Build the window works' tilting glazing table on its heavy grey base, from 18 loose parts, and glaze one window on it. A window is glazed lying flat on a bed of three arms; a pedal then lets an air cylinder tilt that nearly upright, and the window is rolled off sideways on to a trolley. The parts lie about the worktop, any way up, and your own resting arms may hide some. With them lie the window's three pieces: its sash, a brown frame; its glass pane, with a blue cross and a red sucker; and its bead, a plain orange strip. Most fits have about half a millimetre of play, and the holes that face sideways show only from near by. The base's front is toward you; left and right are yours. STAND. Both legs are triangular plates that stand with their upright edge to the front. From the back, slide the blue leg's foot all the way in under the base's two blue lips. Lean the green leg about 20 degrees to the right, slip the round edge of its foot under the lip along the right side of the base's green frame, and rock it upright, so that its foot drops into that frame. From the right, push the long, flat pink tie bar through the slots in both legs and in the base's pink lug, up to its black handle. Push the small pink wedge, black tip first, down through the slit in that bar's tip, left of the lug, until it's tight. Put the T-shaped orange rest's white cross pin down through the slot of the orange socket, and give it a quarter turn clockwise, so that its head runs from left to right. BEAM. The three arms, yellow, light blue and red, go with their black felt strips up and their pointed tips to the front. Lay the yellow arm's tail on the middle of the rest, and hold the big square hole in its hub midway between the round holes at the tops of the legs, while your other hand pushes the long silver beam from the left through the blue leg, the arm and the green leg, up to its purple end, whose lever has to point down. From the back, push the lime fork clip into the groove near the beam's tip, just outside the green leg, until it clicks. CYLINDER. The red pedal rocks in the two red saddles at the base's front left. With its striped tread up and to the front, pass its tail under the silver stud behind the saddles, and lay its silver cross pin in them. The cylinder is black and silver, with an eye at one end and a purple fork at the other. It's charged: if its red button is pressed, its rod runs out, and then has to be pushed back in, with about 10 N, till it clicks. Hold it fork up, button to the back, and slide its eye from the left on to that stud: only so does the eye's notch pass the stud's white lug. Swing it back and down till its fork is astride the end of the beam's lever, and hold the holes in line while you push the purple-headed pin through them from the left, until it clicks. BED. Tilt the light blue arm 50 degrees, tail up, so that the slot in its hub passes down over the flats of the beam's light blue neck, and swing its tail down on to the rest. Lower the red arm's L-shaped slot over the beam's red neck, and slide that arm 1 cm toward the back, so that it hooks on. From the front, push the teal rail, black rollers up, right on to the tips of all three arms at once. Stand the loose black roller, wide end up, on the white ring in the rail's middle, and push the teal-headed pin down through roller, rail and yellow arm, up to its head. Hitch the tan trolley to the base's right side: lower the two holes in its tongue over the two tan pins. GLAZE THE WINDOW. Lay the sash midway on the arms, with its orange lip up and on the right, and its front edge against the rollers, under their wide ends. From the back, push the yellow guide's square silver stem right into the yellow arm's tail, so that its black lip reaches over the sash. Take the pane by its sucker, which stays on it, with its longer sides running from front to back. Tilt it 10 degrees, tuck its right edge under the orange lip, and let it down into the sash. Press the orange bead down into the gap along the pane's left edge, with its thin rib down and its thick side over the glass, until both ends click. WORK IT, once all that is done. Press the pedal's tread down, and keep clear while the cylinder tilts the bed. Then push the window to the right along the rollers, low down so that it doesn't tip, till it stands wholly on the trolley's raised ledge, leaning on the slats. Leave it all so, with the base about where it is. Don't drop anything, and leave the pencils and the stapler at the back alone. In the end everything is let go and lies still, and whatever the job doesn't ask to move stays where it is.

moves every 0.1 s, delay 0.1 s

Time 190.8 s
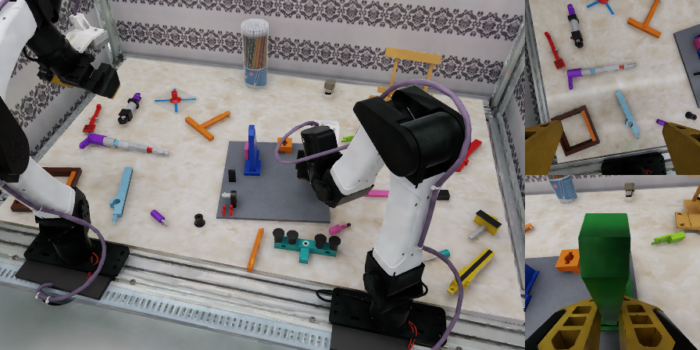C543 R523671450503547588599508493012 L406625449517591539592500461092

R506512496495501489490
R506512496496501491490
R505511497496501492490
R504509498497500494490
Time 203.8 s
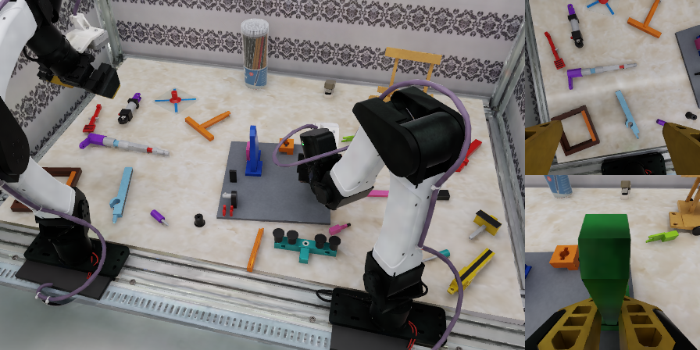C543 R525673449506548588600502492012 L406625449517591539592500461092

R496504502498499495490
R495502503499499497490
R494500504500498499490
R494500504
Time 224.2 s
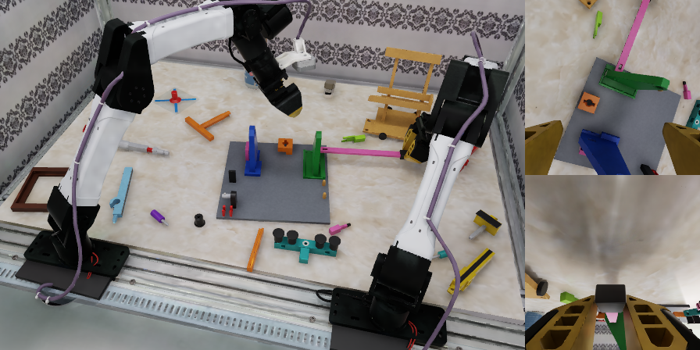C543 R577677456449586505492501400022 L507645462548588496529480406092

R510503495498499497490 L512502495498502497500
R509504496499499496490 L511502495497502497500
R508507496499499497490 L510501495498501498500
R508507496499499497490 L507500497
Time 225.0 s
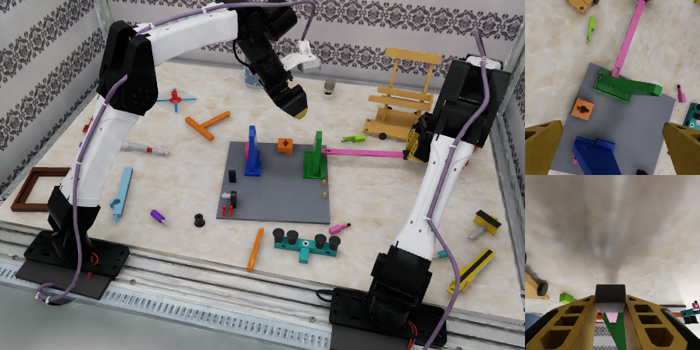C543 R579677455451587503493500400022 L510646461550586494527477407092

R501504500
R500504501
R500503501
R500503501
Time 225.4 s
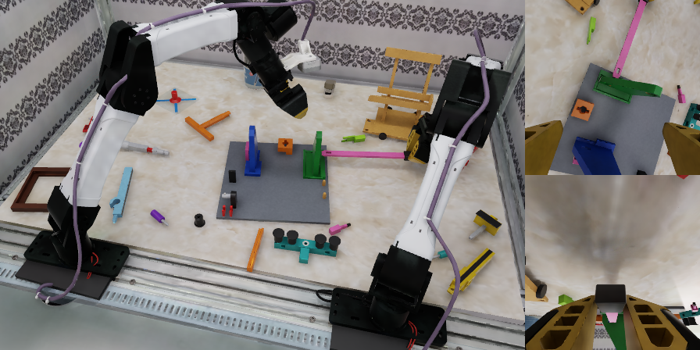C543 R579677454451587503494500400022 L510646461550586494528477407092

R500503501
R499503501
R499503501
R500503501
R500503501
R499503501
R500503501
R500502501
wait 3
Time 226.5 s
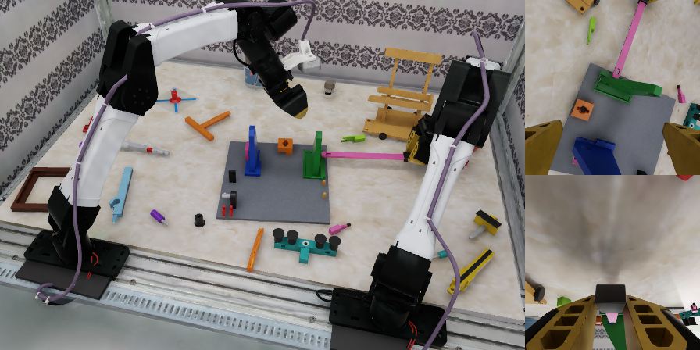C543 R579678454451587502493499400022 L510646461550586494528477407092

hold
R499498503501501500490
R498497504501502500490
R498497504
R499497504
R499498503
R499498503
R499497503
R499497503
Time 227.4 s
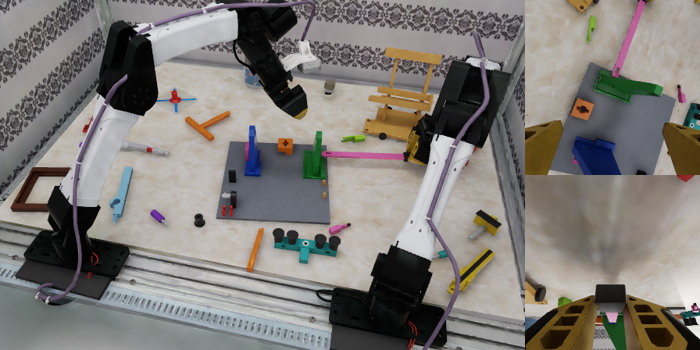C543 R580678455451587503493499400022 L510646461550586494528477407092

R499497502
R499497502
R499497501
R498497501
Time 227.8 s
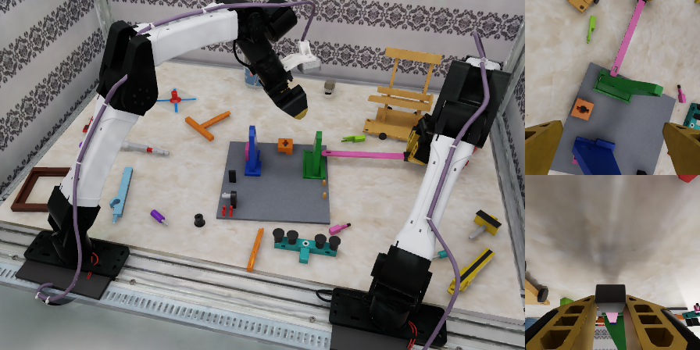C543 R580678455451587503492499400022 L510646461550586494528477407092

R499497500
R499498500
R499498500
R499498500
R499498499
R499498499
R500498500
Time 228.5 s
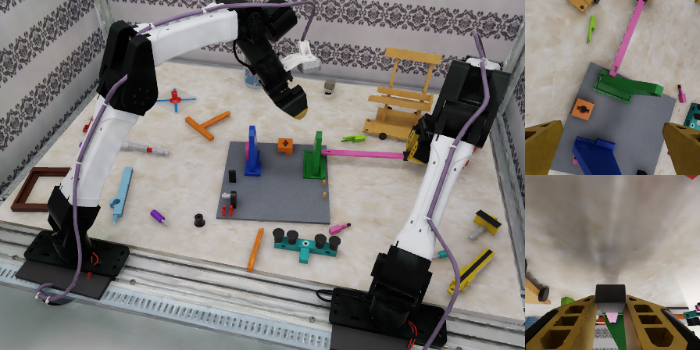C543 R579678455451587503491499400022 L510646461550586494528478407092

R500497500
R500497501
R498495501
R496494501501498499490
R496495501
R497497500
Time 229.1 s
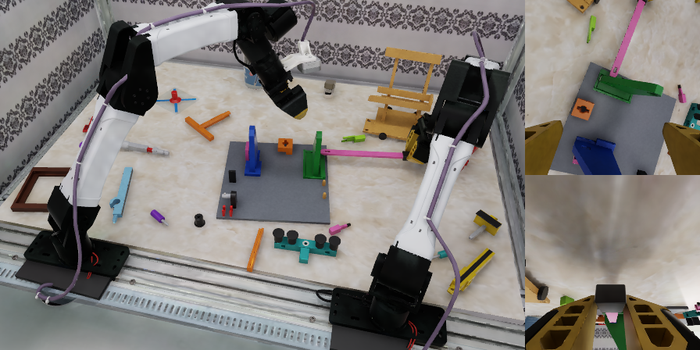C543 R578677455451587504492500400022 L510646461550586494528478407092

R499498499
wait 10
R500502497
R499503497498500501490
R498503497
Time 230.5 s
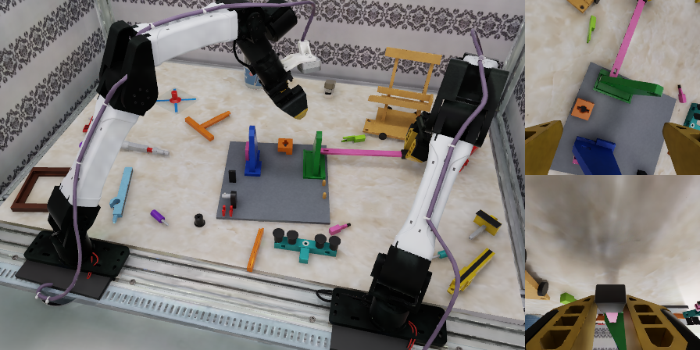C543 R578677455451587504493500400022 L510646461550586494528478407092

R497503498
R495503499
R493502499
R491502500
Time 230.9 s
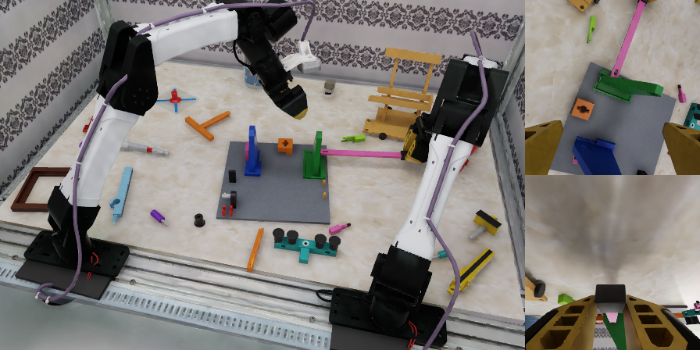C543 R577677455451587503493499400022 L510646461550586494528478407092

R490501501
R491501501
R492501502
R494502501
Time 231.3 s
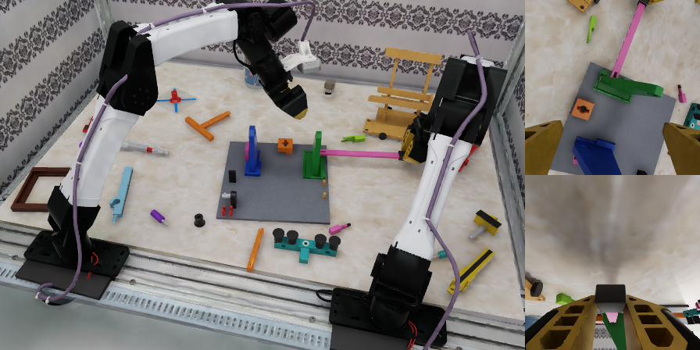C543 R576677455451587503492499400022 L510646461550586494528478407092

R495501500
R495501500
R495502500
R496501500
R496501500
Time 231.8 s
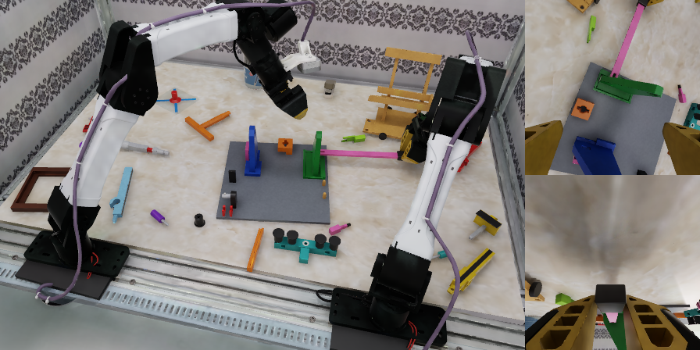C543 R575677455451587503492499400022 L510646461550586494528478407092

hold
hold
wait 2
R492500500
R483500501
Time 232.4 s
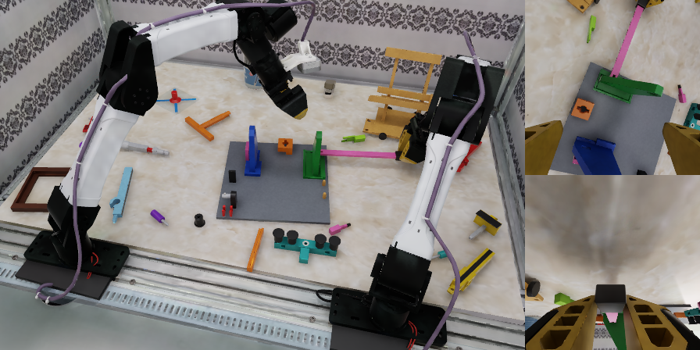C543 R574677455451587503492499400022 L510646461550586494528478407092

R475500504501501500490
R470500507
R470500507501502499490
R470501507
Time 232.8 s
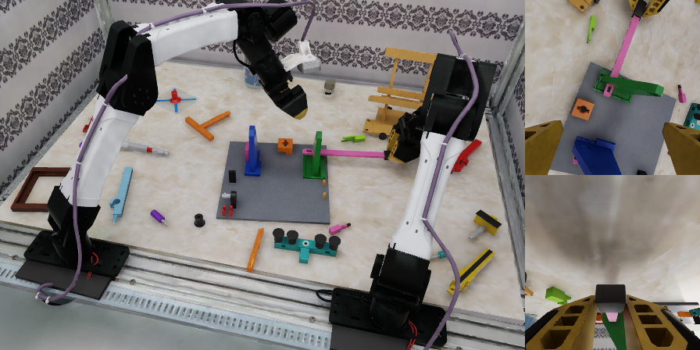C543 R565677456451587503493500400022 L510646461550586494528478407092

R471501505
R472501505
R472501505
R473501504500502500490
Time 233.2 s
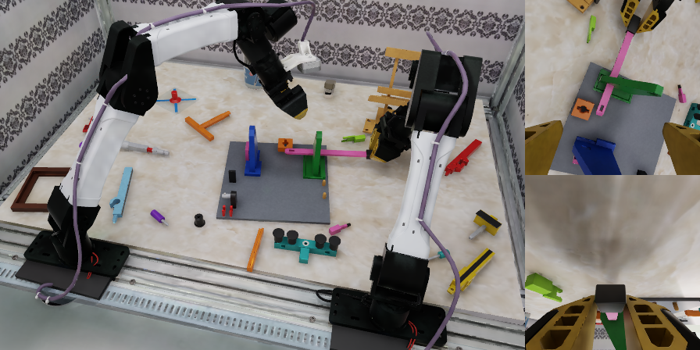C543 R555677457451587504492500400022 L510646461550586494528478407092

R481501504
R484501503
R487502502499501501490
R487501502
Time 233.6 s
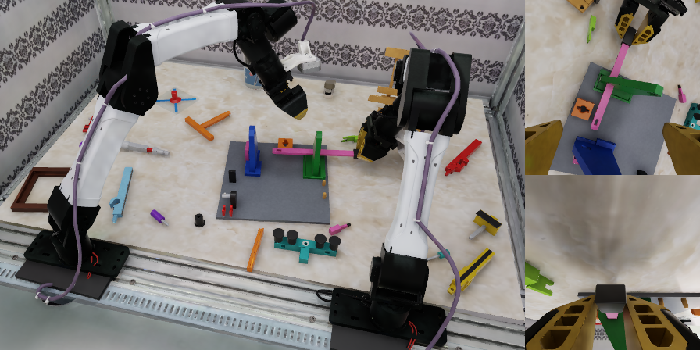C543 R549677457452587504493500400022 L510646461550586494528478407092

R488501502
R488501502
R490501501
R492501501
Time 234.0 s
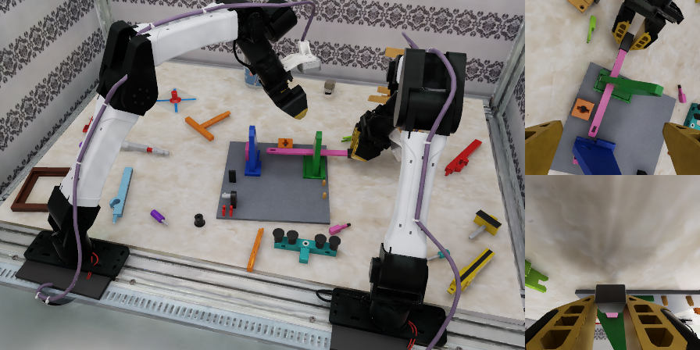C543 R546677458451587503493500400022 L510646461550586494528478407092

R492501501
R491501501
R492501501
R494501501
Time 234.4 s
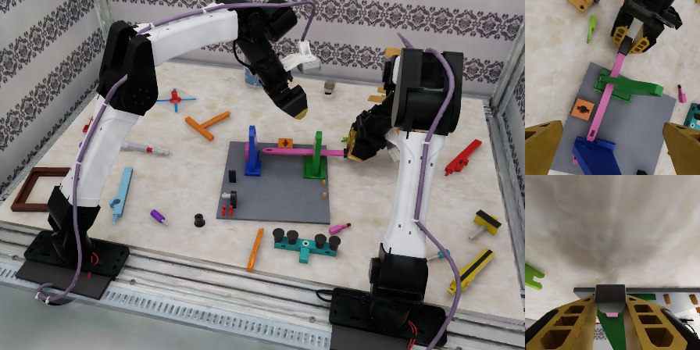C543 R543677458452587504493500400022 L510646461550586494528478407092

R497501501
hold
hold
hold
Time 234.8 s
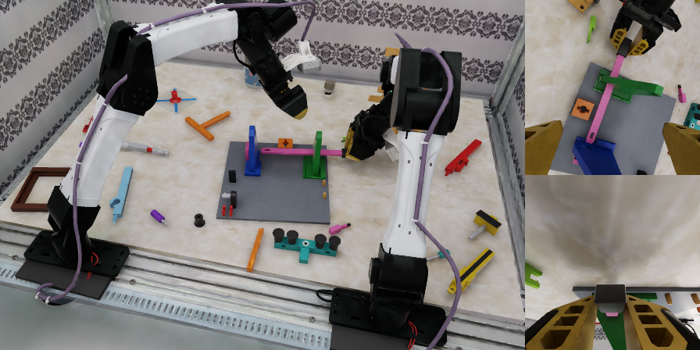C543 R543677458451587503493500400022 L510646461550586494528478407092

hold
hold
hold
hold
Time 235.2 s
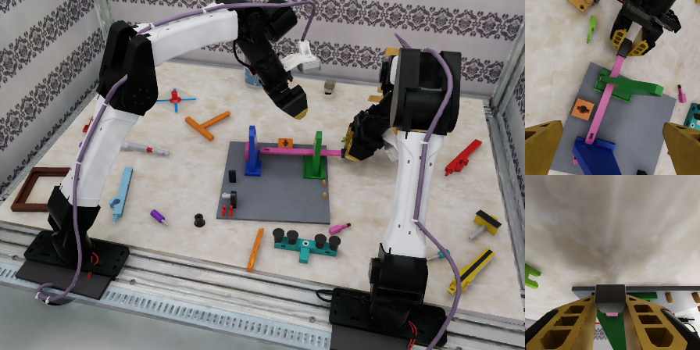C543 R542677458451587503492499400022 L510646461550586494528478407092

hold
R499501501500500499490
R496501501
R495501502
R495501502500501498490
R495500502
R495500502
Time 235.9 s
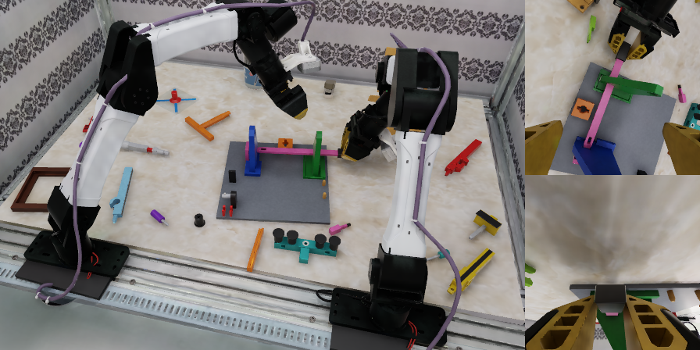C543 R540678458451587503492498400022 L510646461550586494528478407092

R495500502
R495500502501500499490
R495500502
R494500502
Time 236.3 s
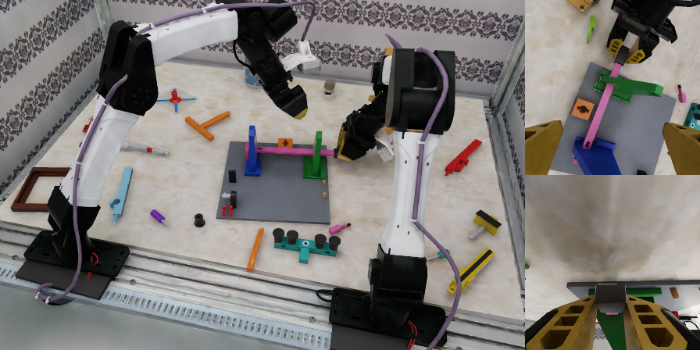C543 R538678458451587502492498400022 L510646461550586494528478407092

R495500502
R497500502
hold
hold
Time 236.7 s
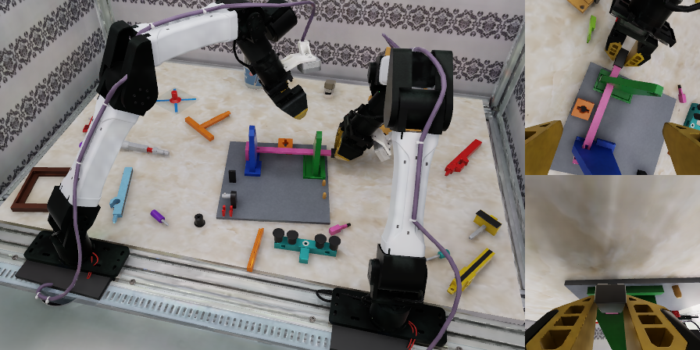C543 R537678458451587502492498400022 L510646461550586494528478407092

hold
hold
hold
R502500501
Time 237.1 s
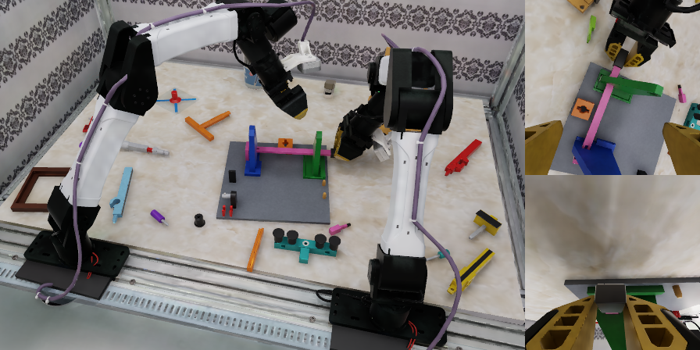C543 R536678458451587503492498400022 L510646461550586494528478407092

R502500501
R502500501
R502500501
R502500501
R502500501
R499500501
R495500501501499498490
R491500502
R488500502
R487501502
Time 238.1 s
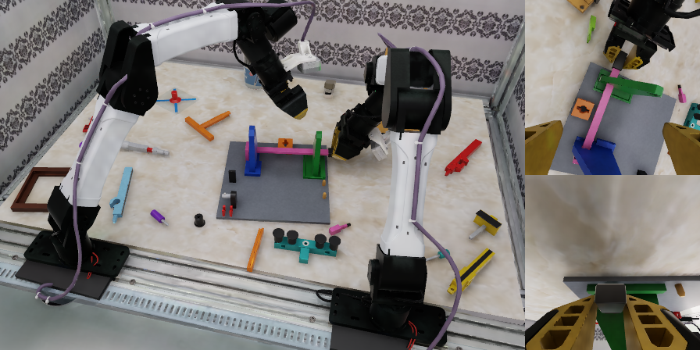C543 R534677458452588503493499400022 L510646461550586494528478407092

R486501502
R488500502
R490500501500500501490
R491500500
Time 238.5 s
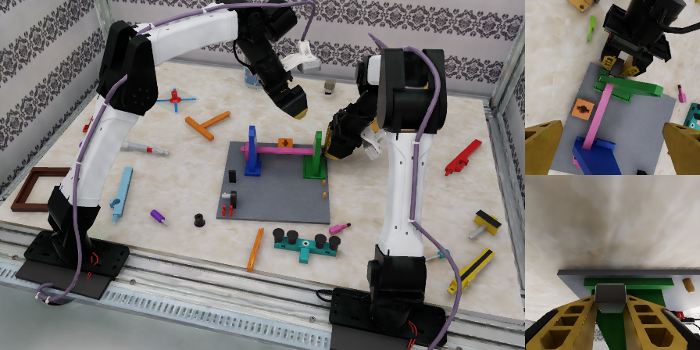C543 R530677459452588503493500400022 L510646461550586494528478407092

R491499500
R495500501
R500501501500501500490
R503501500
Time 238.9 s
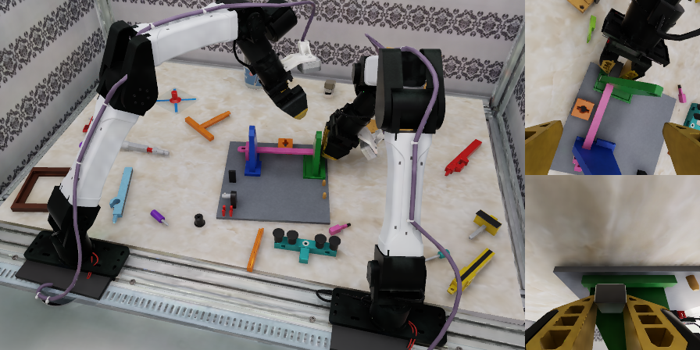C543 R529677459452588503493499400022 L510646461550586494528478407092

R503501500
R503501500
R503501500
R503501500
R502501500
hold
R500501500500500500524 L491495506500498500500
R500501500500500500524 L481491511501496500500
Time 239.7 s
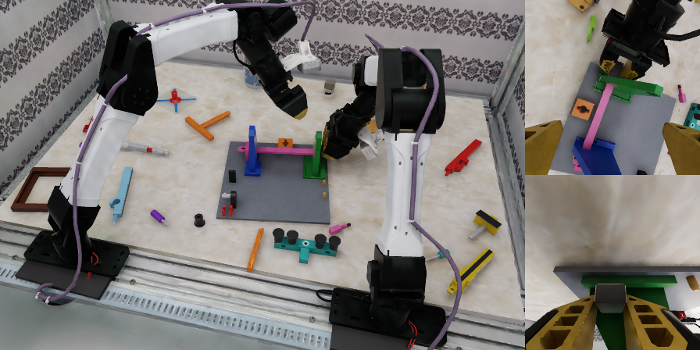C543 R529677459452588503493500400024 L510646461550586494528478407092

R500500500500500500520 L470486515502494501500
L461478520503492501500
L461470521505492499500
R500499502 L458468517505492500500
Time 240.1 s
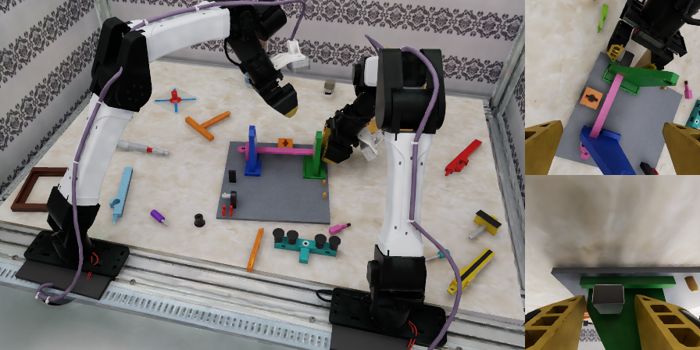C543 R529678458452588503493499400045 L503646465548587496534477409092

L456472513504493501500
L454476512503493502500
L465483507502495502500
R503495501 L463484505502494502500
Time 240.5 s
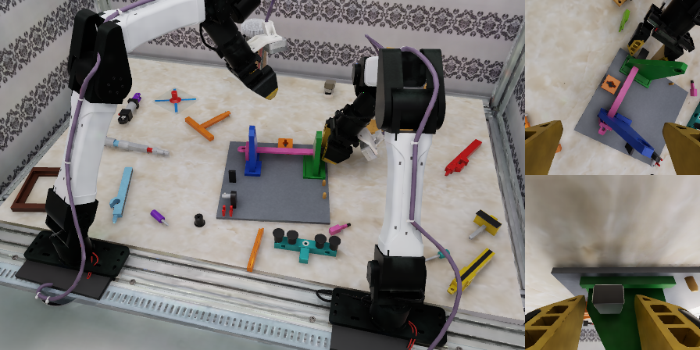C543 R529678458452588503493499400045 L490638471549587504543480412092

R505490501 L461483504503494503500
R508485501 L454480505503493503500
R507486501 L464480506504494502500
R507483498 L462482503503494502500
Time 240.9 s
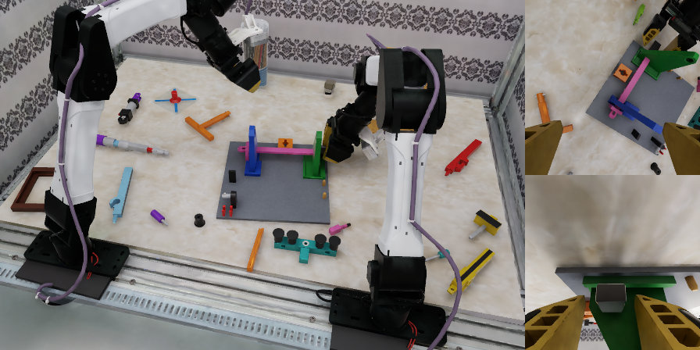C543 R530676459452588504491500400045 L479635473547588509550482415092

R507481494 L460485499502494503500
R509479492498497500500 L452485499502492503500
R507482494498497500500 L462485500502494502500
R507485492498497500500 L462484498503494502500
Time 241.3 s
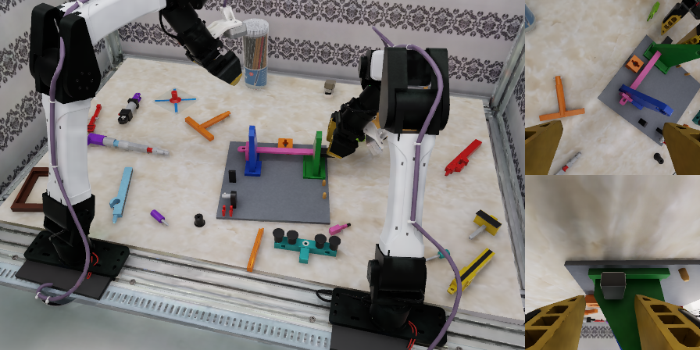C543 R533672459452588505492501400045 L468632474545588514556484419092

R505487489498497500500 L461486495503494503500
R506487488498496500500 L453487494502492504500
R505488490499497500500 L462487496502493503500
R506489484499495499500 L462487493502493503500
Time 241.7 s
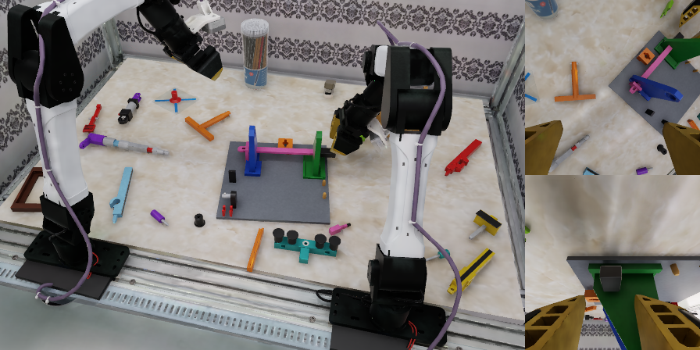C543 R534670458452588503493500400045 L457628474542589519563486423092

R506488477499492499500 L461490489502493503500
R507489469498490498500 L452491487501491504500
R506494472497492498500 L463490491502493503500
R506499465497488498500 L464490489502493504500
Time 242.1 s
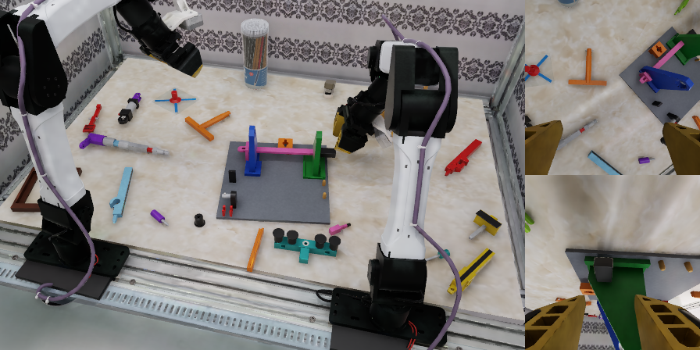C543 R535666454453588504499503400045 L446626472539589524570489429092

R507501459498485498500 L463494485501493504500
R509501452498482498500 L453495482500491505500
R508499463498486499500 L464494486501493504500
R507502462498485499500 L466494484501493504500
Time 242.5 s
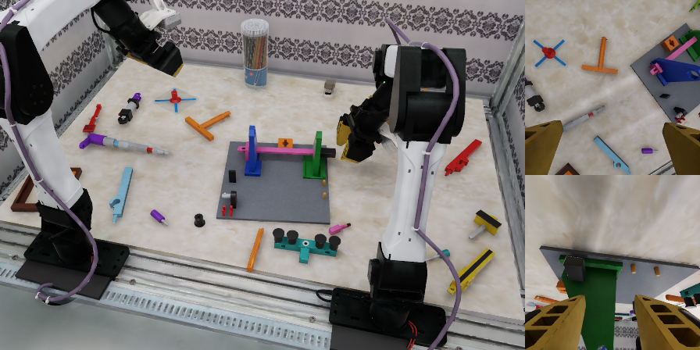C543 R537666445454589499510504401045 L437625469535590527575490434092

R506508456497483500500 L465497480501493504500
R506511446496481500500 L456499477500490504500
R505507459497485500500 L467496481501493504500
R504508460497486500500 L469496479501493504500
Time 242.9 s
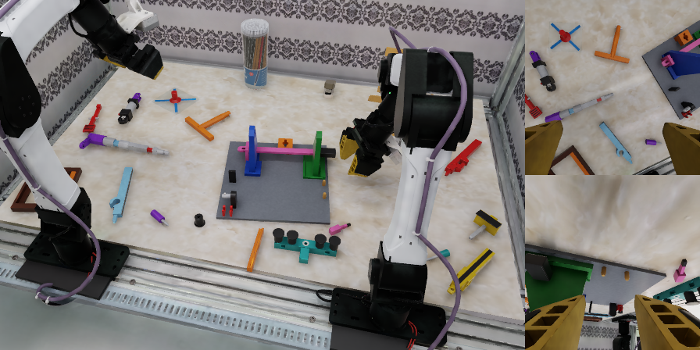C543 R539668433455589493525504403045 L425624464530590532582493443092

R503511458497487501500 L468500477500492504500
R502512460496489501500 L469502478499492504500
R503512466498490501500 L470501477500492504500
R502511473499490500500 L475501478500493503500
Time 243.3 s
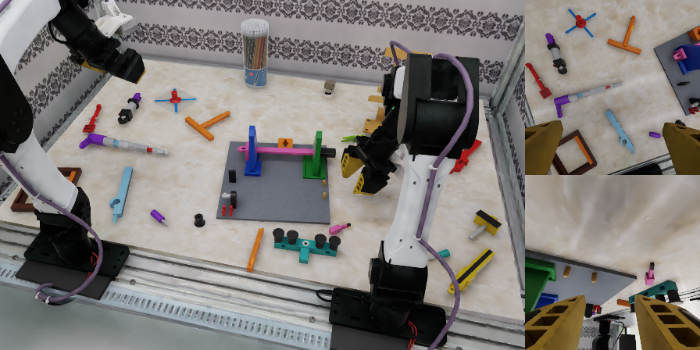C543 R539671422455588486533502406045 L417623459526590536586496449092

R502510477500491500500 L479503481499494503500
R503510481500492500500 L481502483500495503500
R503510483500493500500 L484502484500496503500
R503509483500494501500 L484503485499496503500
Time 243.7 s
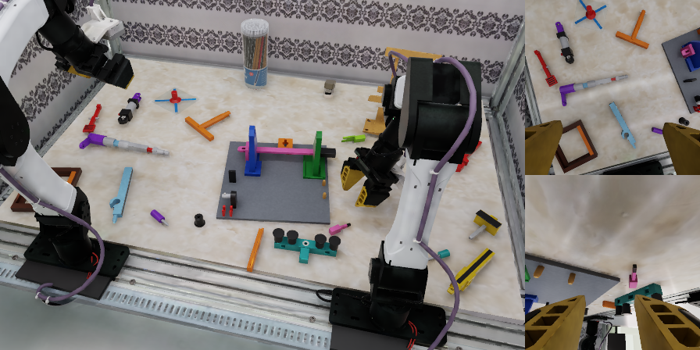C543 R539673416456588483539502408045 L412624455522590538589497455092

R502508485499495501500 L487501486499496503500
R502507487500495500500 L488502487499497503500
R501506488500495500500 L489503487499497503500
R501505489499496500500 L490502489499497502500
